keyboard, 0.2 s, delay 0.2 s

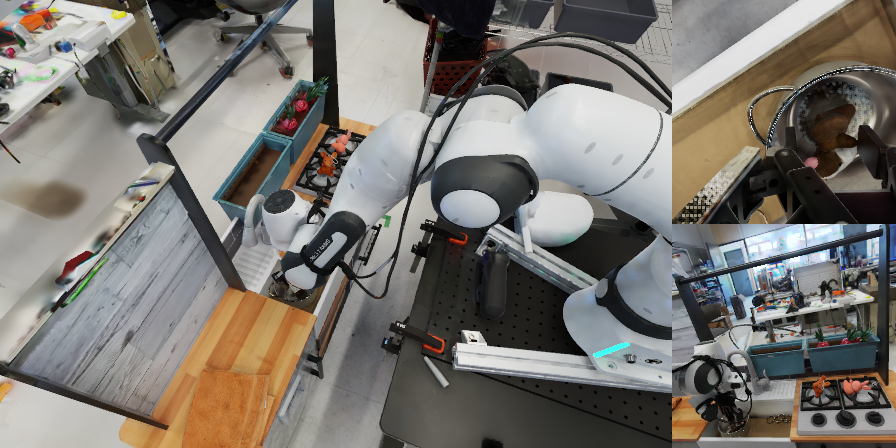R -95 953 458, 6 100 -5, -80 2 -61, 50. Camera 1021, 0 83 56, 100 0 0

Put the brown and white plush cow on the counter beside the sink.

> d1 f5 s1
